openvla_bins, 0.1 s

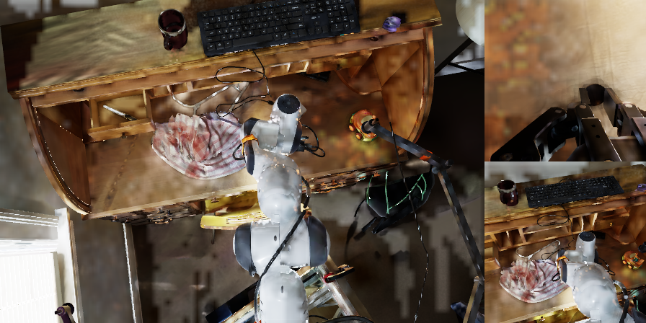R 135 -97 1426, 0 21 98, -100 -3 0, 22. Camera 1385, 0 -22 -98

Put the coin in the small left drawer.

114 129 113 131 127 126 1
